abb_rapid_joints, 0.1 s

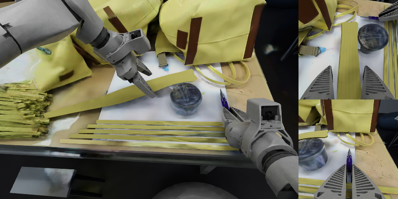R joints -69 8 -25 -125 -5 -58 -18, 509 -35 36, 77 7 -63, 9 -100 1, 14. L joints -11 51 70 -71 -17 25 -66, 600 229 57, 11 -40 -91, -97 -26 -1, 96. Camera 244 131 512, 53 17 -83, 12 -98 -13
T_ROB_R: MoveAbsJ [-69.2,8.1,-24.9,-125.0,-4.6,-57.8,-17.8], vmax, fine, tool0;
T_ROB_R: g_MoveTo 14.2;
T_ROB_L: MoveAbsJ [-11.1,51.3,70.4,-71.0,-17.4,25.1,-65.6], vmax, fine, tool0;
T_ROB_L: g_MoveTo 96.5;

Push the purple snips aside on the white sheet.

T_ROB_R: MoveAbsJ [-69.7,10.8,-25.9,-121.6,-5.2,-54.7,-20.5], vmax, fine, tool0;
T_ROB_R: g_MoveTo 0.0;
T_ROB_L: MoveAbsJ [-10.5,50.4,70.6,-70.0,-17.6,24.6,-65.1], vmax, fine, tool0;
T_ROB_L: g_MoveTo 95.9;
